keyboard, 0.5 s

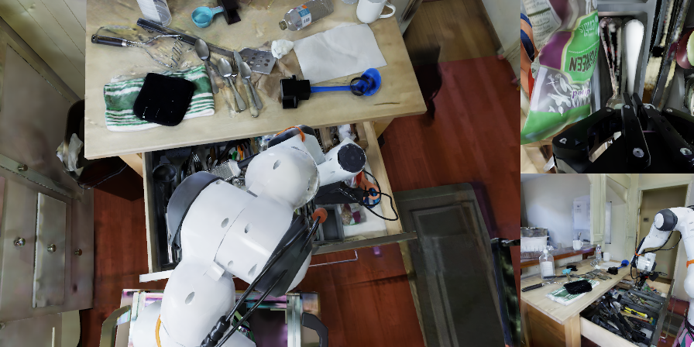R 206 1050 334, -1 98 19, -100 0 -6, 7. Camera 933, 0 95 31, 100 0 0

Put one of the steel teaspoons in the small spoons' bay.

> d1 f15 s5 x7
